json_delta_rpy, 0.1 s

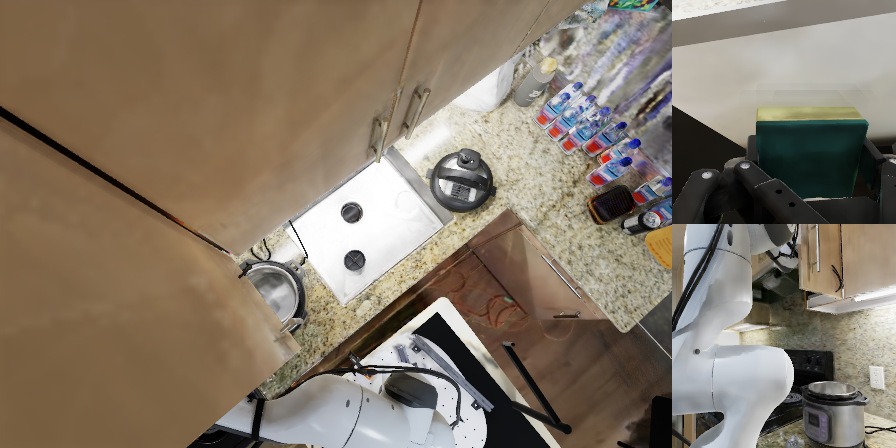R 648 181 839, 72 -22 -66, 28 96 -1, 66. Camera 300 -9 1690, 17 -14 -98, -64 -77 0

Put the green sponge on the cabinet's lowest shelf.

{"arm": {"position": {"x": 3.8, "y": -0.8, "z": -2.3}, "grip": 0.34}}
